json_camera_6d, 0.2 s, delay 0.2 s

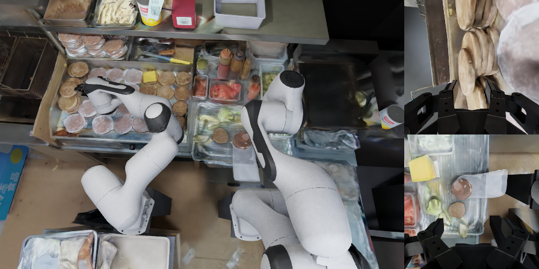R 243 -48 928, -3 33 94, -5 94 -33, 85. L -673 -236 1231, -91 -12 39, 32 40 86, 42. Camera 1313, 2 -33 -94
{"right": {"position": [0.243, -0.048, 0.928], "rotation": [0.998, 0.055, 0.009, -0.049, 0.942, -0.333], "gripper": 0.085}, "left": {"position": [-0.673, -0.236, 1.231], "rotation": [0.262, -0.910, 0.322, 0.316, 0.396, 0.862], "gripper": 0.042}}

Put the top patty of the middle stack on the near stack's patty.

{"right": {"position": [0.243, -0.048, 0.928], "rotation": [0.998, 0.055, 0.009, -0.049, 0.942, -0.333], "gripper": 0.085}, "left": {"position": [-0.679, -0.238, 1.231], "rotation": [0.253, -0.908, 0.333, 0.317, 0.403, 0.859], "gripper": 0.042}}
